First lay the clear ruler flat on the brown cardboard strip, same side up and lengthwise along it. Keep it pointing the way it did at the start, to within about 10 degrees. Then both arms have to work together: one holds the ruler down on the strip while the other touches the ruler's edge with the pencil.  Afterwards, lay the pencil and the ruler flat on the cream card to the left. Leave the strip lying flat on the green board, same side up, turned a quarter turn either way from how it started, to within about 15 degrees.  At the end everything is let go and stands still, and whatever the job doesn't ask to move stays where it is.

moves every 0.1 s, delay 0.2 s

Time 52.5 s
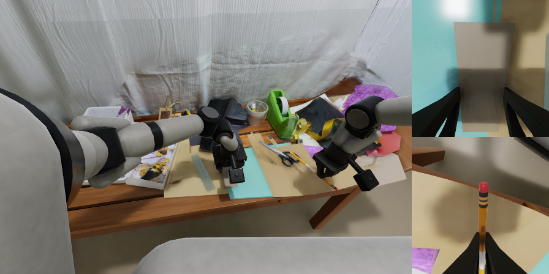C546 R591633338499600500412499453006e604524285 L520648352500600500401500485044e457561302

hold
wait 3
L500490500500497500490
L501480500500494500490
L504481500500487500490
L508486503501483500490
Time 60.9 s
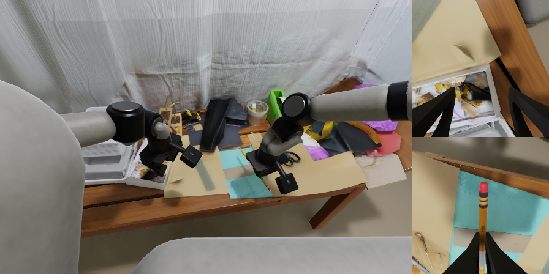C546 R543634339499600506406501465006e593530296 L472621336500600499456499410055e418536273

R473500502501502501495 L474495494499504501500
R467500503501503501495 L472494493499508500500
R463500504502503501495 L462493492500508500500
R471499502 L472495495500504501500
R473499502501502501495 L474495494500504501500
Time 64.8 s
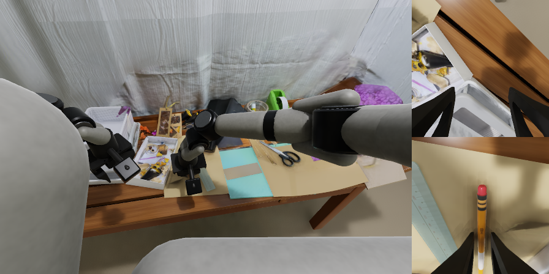C546 R488648348497599512402500478017e556553307 L443616328500600498434499425055e413520257

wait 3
R501485500
R501471500
R509459498500500500506
R521457498501501499506
R532457496501502499512
R537459492501502499510
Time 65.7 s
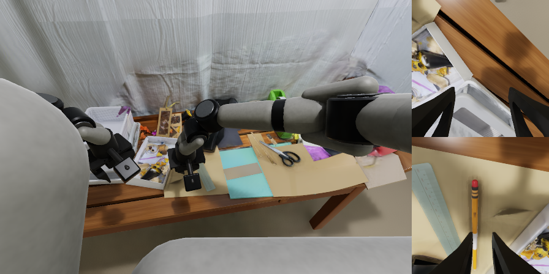C546 R488636345496599510403498476021e562547307 L443616328500600498434499425055e413520257

R540459490501502498514
R540458491501502498510
R525474497501501499506
R511492502
R502501500
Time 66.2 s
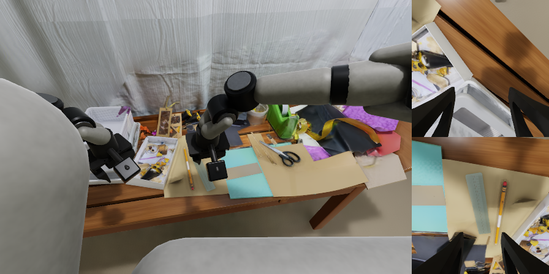C546 R504616341496599511403499477039e579531304 L443616328500600498434499425055e413520257

R500501498
R500501498
R500501498
R500501498
hold
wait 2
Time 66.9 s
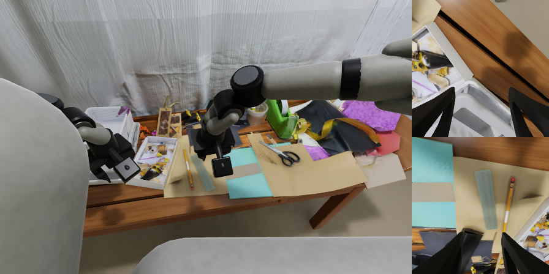C546 R506615341497599512402500478039e581529303 L443616328500600498434499425055e413520257

hold
hold
hold
hold
hold
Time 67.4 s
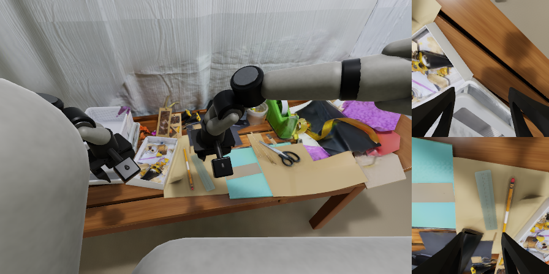C546 R506615341497599512402500478039e581529303 L443616328500600498434499425055e413520257

hold
hold
hold
hold
hold
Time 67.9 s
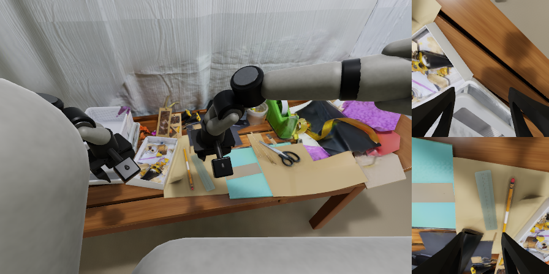C546 R506615341497599512402500478039e581529303 L443616328500600498434499425055e413520257

done
